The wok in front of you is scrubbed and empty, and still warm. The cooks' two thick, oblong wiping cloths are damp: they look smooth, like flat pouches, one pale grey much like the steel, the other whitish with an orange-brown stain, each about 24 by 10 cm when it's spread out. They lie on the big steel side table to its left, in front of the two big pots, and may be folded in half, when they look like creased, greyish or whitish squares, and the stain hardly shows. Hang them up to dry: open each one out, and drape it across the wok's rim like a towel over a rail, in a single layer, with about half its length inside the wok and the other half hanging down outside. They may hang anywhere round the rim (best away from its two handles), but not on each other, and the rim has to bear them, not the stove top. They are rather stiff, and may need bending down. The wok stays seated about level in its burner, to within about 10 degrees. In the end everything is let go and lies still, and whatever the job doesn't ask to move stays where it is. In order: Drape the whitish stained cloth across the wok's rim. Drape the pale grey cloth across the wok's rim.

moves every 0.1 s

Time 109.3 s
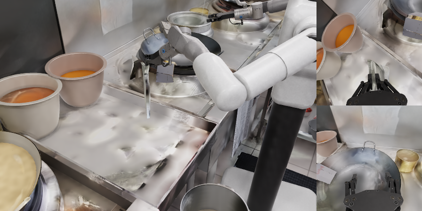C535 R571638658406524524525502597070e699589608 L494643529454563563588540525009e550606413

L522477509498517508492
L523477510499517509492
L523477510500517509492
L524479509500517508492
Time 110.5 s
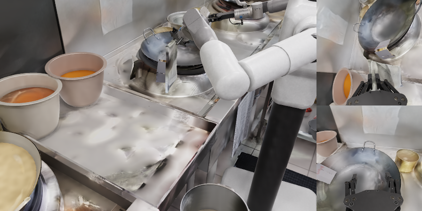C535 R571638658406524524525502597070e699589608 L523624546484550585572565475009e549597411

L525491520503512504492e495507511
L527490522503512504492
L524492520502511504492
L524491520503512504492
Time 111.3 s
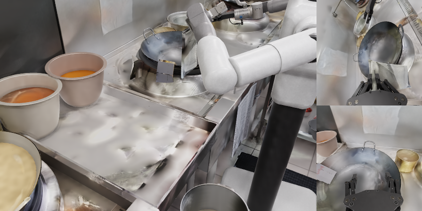C535 R571638658406524524525502597070e699589608 L544616563509540591553576461009e545599422

L523492519503511504492
L524491519503512504492e495508520
L525490522504513503492e495509524
L523491520505511502492
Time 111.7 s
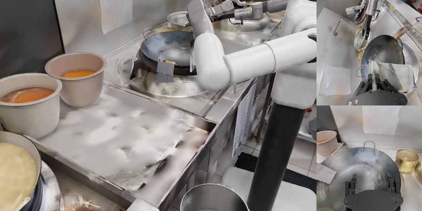C535 R571638658406524524525502597070e699589608 L554612571524536590542580457009e543601431

L519493523504510503492
L519494528504511503492
L513496520502508502492
L503500522501506501492
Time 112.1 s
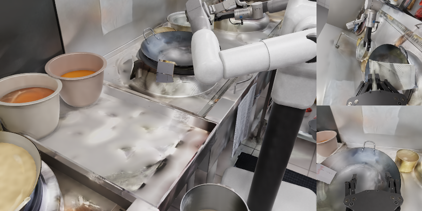C535 R571638658406524524525502597070e699589608 L561610580534532588534583456009e541602441

L499501531502507501492
L499502523501504501492e501506526
L495504522500502501492e502507525
L492504530501504500492
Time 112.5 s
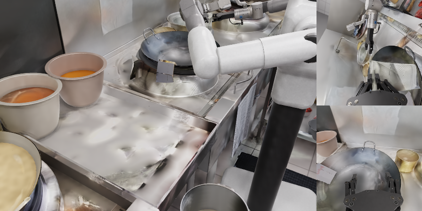C535 R571638658406524524525502597070e699589608 L560611590540531586530585456009e542604453

L494504524501503500492
L492506523501502500492
L492509528501504501492
L494519524500503501492
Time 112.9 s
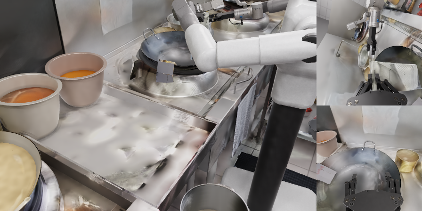C535 R571638658406524524525502597070e699589608 L557615601544530585527586456009e544605465

L495526515500502501492
L498534505
L500537499
L501527497
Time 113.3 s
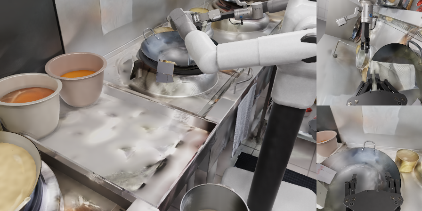C535 R571638658406524524525502597070e699589608 L557626602545530584526586456009e546608467

L502525492499501501492
L503529487499502501492
L506532479499503501492e502520483
L508527474e502519477
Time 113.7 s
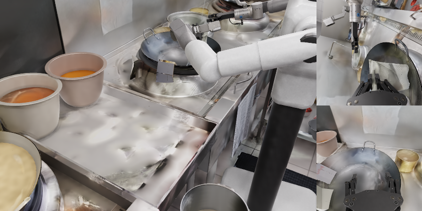C535 R571638658406524524525502597070e699589608 L558637596547531583523586454009e547614462

L506513484
L506513483499502501492
L508517476499503502492
L505515481
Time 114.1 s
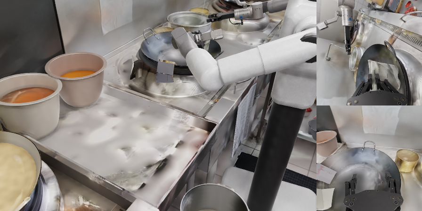C535 R571638658406524524525502597070e699589608 L560643587548532581521586453009e546617454

L506513483500502501492
L507513481
L506516480499501501492
L505509489
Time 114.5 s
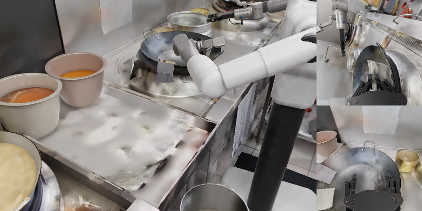C535 R571638658406524524525502597070e699589608 L562647581549533581519586453009e547619448

L504507492e503507494
L504507491500502501492e504508493
L503508490
L502506492
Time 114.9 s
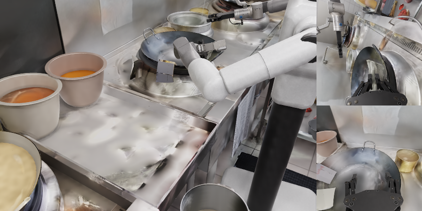C535 R571638658406524524525502597070e699589608 L563650578550533580518586453009e548621446

L502505493
L502504495
L502502497
L502502497
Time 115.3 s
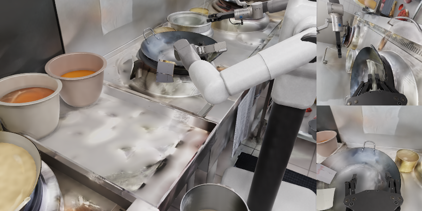C535 R571638658406524524525502597070e699589608 L564651576550533580518586453009e548622444

L502504496
L502505496499501501492
L502504495
L502503497
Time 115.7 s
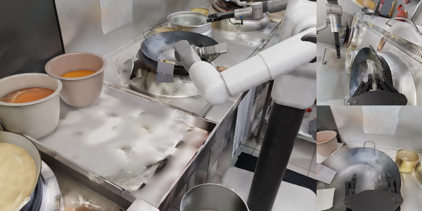C535 R571638658406524524525502597070e699589608 L564652574550534579517586452009e548622443

L501502499
hold
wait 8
L501503496
L502506493500500501492
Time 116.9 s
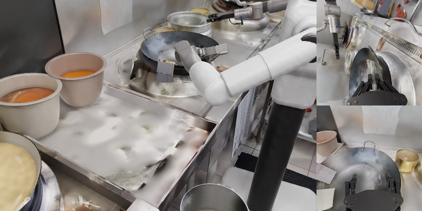C535 R571638658406524524525502597070e699589608 L565653573551535579516586452009e548622442

L504513486500501502492
L506517482500501502492
L505523482499500502492
L505526483499501503492
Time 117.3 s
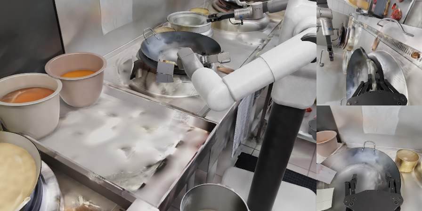C535 R571638658406524524525502597070e699589608 L567662566550538578511587451009e550624437

L504529487499501503492
L503530491499500503492
L501532496499500503492e510516500
L499533499499500503492e510517504
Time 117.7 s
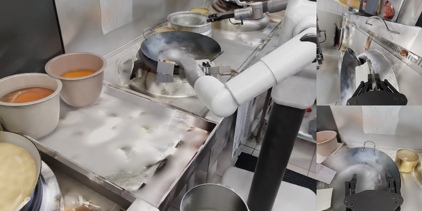C535 R571638658406524524525502597070e699589608 L568673564549541577505587450009e553628436

L498531506500499503492
L497530509500498503492
L497528511499498502492
L496525512499498502492
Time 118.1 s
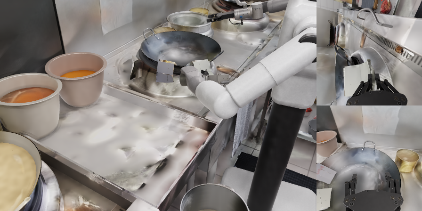C535 R571638658406524524525502597070e699589608 L566685568545544578502587450009e555633441

L497518510
L497515508499499501492
L497513508499499502492
L497512507
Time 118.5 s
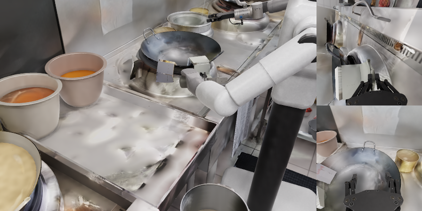C535 R571638658406524524525502597070e699589608 L565690572544545578500586450009e556634446

L497509506500498501492
L498508505
L499505504
L499504503
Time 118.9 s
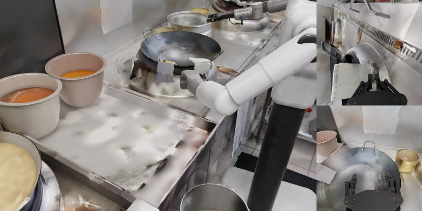C535 R571638658406524524525502597070e699589608 L565693574542546578500586449009e557635448

L498504503
L498504504500499501492
L498504504
L499503503
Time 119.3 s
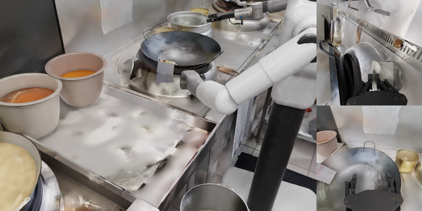C535 R571638658406524524525502597070e699589608 L564694575541546579500586449009e557636449

L500502501
hold
hold
hold
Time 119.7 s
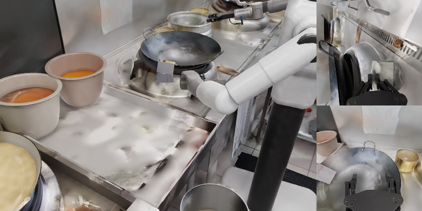C535 R571638658406524524525502597070e699589608 L564695575541546579500586449009e558636450

L500497500500500497492
L500494500499499495492
L498488501499499490492
L498481501499500486492
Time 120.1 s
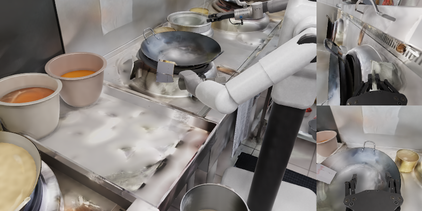C535 R571638658406524524525502597070e699589608 L565691575546542578511585448009e557635450

L496477501498499488492
L496474502498498490492
L497470503498497494492
L496469503497496497492
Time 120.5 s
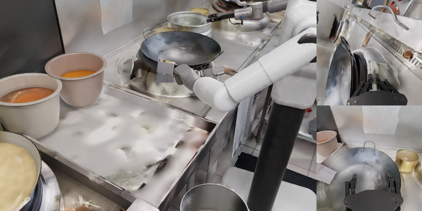C535 R571638658406524524525502597070e699589608 L565681576549539578523580445009e555633450

L497465503498497498492
L497465502498498499493
L498464502e497496494
L498462502e498497496
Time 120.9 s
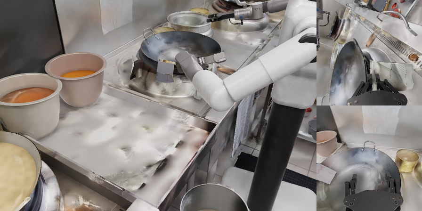C535 R571638658406524524525502597070e699589608 L564668577548541578526578443009e553630447

L498461503501499499493
L497462502
L497460502501500500493
L497459502502500500493
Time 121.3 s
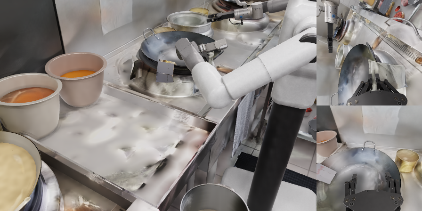C535 R571638658406524524525502597070e699589608 L564653577548540578527578443009e551627446

L497456501503499500493
L498455500503499501493
L498453500503500501493
L498451500504500501493e497495501
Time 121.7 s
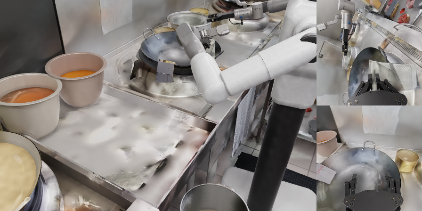C535 R571638658406524524525502597070e699589608 L564635578547538580528580446009e548622446

L497451499504499501493e498496502
L500451500505499501493
L500453500504500501493
L499454500503500501493
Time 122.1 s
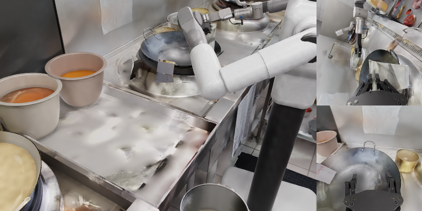C535 R571638658406524524525502597070e699589608 L563617577546534582528582450009e547619447

L499465500503499501493
L501476500
L500489500
L499494500
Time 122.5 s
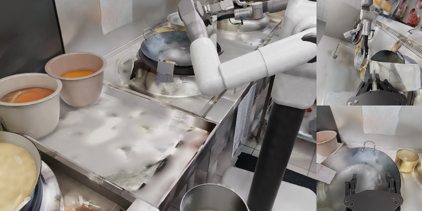C535 R571638658406524524525502597070e699589608 L563610577546533583527583452009e546617447

L500497500
L500498500e502504502
L500498500e502504502
hold
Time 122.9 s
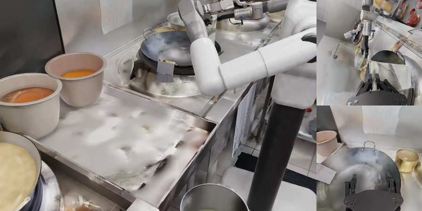C535 R571638658406524524525502597070e699589608 L563609577546532583527584452009e546617448

hold
hold
hold
hold
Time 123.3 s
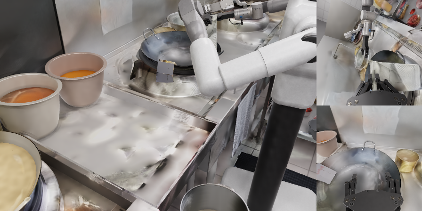C535 R571638658406524524525502597070e699589608 L563609577546532583527584452009e546617448

hold
hold
hold
hold
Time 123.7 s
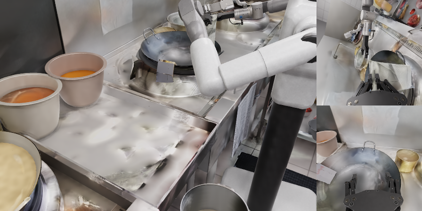C535 R571638658406524524525502597070e699589608 L563609577546532583527584452009e546617448

hold
hold
hold
hold
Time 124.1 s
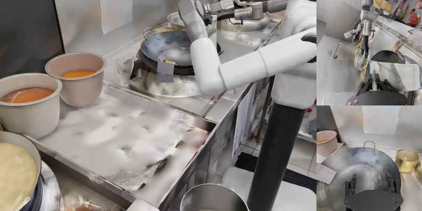C535 R571638658406524524525502597070e699589608 L563609577546532583527584452009e546617448

hold
hold
hold
hold
